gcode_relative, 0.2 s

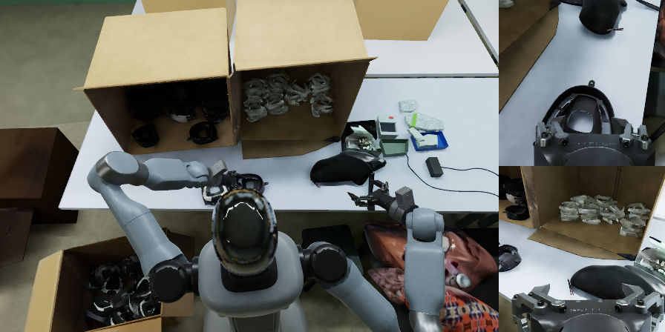R 306 -451 259, 76 30 -57, 38 -92 3, 103. L 464 -28 73, 16 -66 -74, -97 -22 -1, 70. Camera -189 -1 1303, 52 -4 -85, -11 -99 -2

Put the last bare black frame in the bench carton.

T2 G91 G1 X-12.6 Y-0.9 Z-0.5 A0.4 B0.4 C-1.7 S70.7
